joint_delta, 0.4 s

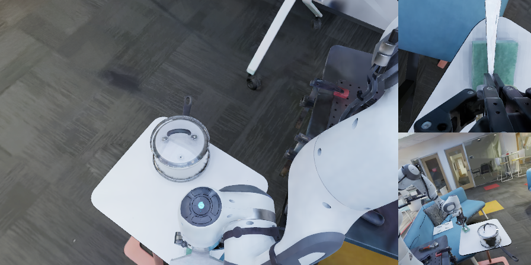R joints 72 51 -19 -115 41 157 94, 374 407 57, 0 -2 -100, 97 26 -1, 6. Camera 313 594 974, 17 -47 -87, -94 -34 0

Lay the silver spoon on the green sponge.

R476535519536510508488494
